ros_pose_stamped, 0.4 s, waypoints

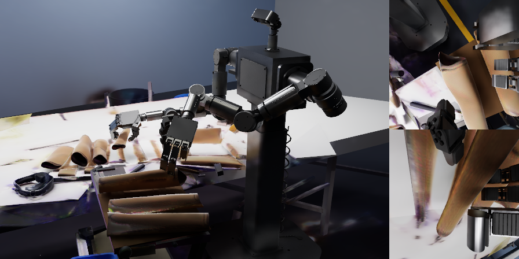R 562 -563 -18, 8 -24 -97, -81 55 -21, 48, tips -58 -63 139, -73 -122 140, -45 -132 134, -6 -90 64. L 525 179 171, 16 -55 -82, 11 83 -54, 86, tips -59 65 140, -77 161 130, -56 189 129, -11 105 32. Camera 946 1615 822, -32 -88 -34, -94 34 0
right_pose: {position: {x: 0.5623, y: -0.5633, z: -0.0178}, orientation: {x: 0.454, y: -0.881, z: 0.128, w: 0.021}}
right_gripper: {position: 0.0475}
right_thumb: {thumb_x: -0.0583, thumb_y: -0.0630, thumb_z: 0.1387}
right_index: {index_x: -0.0728, index_y: -0.1222, index_z: 0.1397}
right_middle: {middle_x: -0.0447, middle_y: -0.1319, middle_z: 0.1338}
right_ring: {ring_x: -0.0058, ring_y: -0.0904, ring_z: 0.0643}
left_pose: {position: {x: 0.5255, y: 0.1793, z: 0.1714}, orientation: {x: 0.030, y: 0.953, z: -0.288, w: 0.095}}
left_gripper: {position: 0.0865}
left_thumb: {thumb_x: -0.0585, thumb_y: 0.0653, thumb_z: 0.1400}
left_index: {index_x: -0.0767, index_y: 0.1609, index_z: 0.1301}
left_middle: {middle_x: -0.0558, middle_y: 0.1887, middle_z: 0.1291}
left_ring: {ring_x: -0.0112, ring_y: 0.1051, ring_z: 0.0322}

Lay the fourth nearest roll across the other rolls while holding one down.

right_pose: {position: {x: 0.5627, y: -0.5634, z: -0.0188}, orientation: {x: 0.454, y: -0.882, z: 0.124, w: 0.022}}
right_gripper: {position: 0.0000}
right_thumb: {thumb_x: -0.0586, thumb_y: -0.0631, thumb_z: 0.1387}
right_index: {index_x: -0.0729, index_y: -0.1224, index_z: 0.1397}
right_middle: {middle_x: -0.0447, middle_y: -0.1320, middle_z: 0.1338}
right_ring: {ring_x: -0.0058, ring_y: -0.0903, ring_z: 0.0639}
left_pose: {position: {x: 0.5396, y: 0.1741, z: 0.1914}, orientation: {x: 0.090, y: 0.957, z: -0.245, w: 0.126}}
left_gripper: {position: 0.0891}
left_thumb: {thumb_x: -0.0584, thumb_y: 0.0655, thumb_z: 0.1398}
left_index: {index_x: -0.0764, index_y: 0.1603, index_z: 0.1301}
left_middle: {middle_x: -0.0555, middle_y: 0.1882, middle_z: 0.1292}
left_ring: {ring_x: -0.0112, ring_y: 0.1051, ring_z: 0.0324}
